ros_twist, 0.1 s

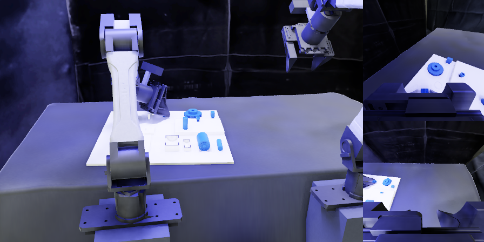R 330 -249 209, 70 0 -71, -1 -100 -1, 74. L 517 134 21, 42 -80 -43, -89 -46 0, 34. Camera -576 231 441, 92 -13 -38, -14 -99 0

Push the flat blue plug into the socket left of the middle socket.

right_twist: {linear: {x: 0.000, y: 0.000, z: 0.000}, angular: {x: 0.00, y: 0.00, z: 0.00}}
right_gripper: {position: 0.074}
left_twist: {linear: {x: 0.000, y: 0.000, z: 0.000}, angular: {x: 0.00, y: 0.00, z: 0.00}}
left_gripper: {position: 0.032}
